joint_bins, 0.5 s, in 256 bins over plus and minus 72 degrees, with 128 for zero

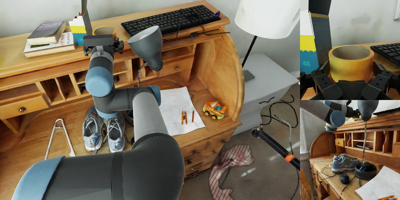R joints -195 -57 85 -201 -90 0, 843 -86 447, 96 -26 -13, -26 -97 0, 83. Camera 154 -3 876, 60 -24 -76, -37 -93 1

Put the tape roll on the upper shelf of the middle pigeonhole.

128 118 141 126 128 128 129
